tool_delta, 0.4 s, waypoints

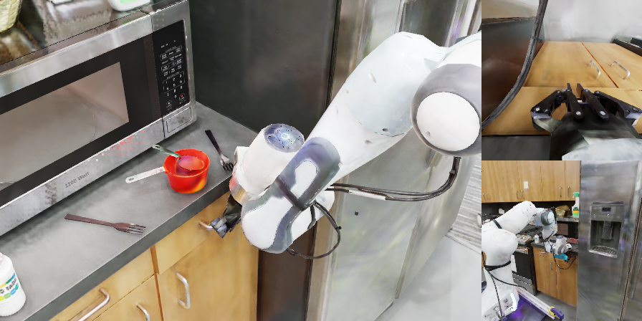R -33 844 812, -30 92 26, -66 -1 -75, 22. Camera 720, 0 63 78, 100 0 0

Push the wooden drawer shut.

R485492500501498501501
